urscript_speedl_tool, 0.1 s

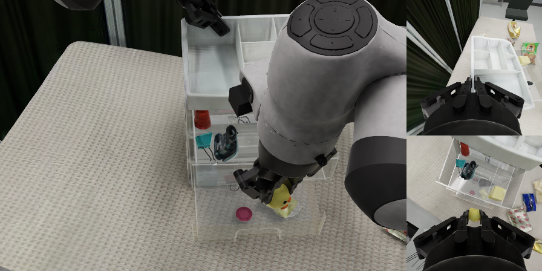R 101 585 436, -2 98 22, 92 -7 40, 25. L 27 537 736, 61 79 3, 5 0 -100, 5. Camera 769, 0 74 67, 100 0 0

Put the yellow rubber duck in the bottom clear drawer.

speedl(in_tool([0.130, 0.046, 0.016, -0.07, 0.16, 0.03]), a=5) # right
rq_move(255) # right
speedl(in_tool([0.000, 0.000, 0.000, 0.00, 0.00, 0.00]), a=5) # left
rq_move(254) # left
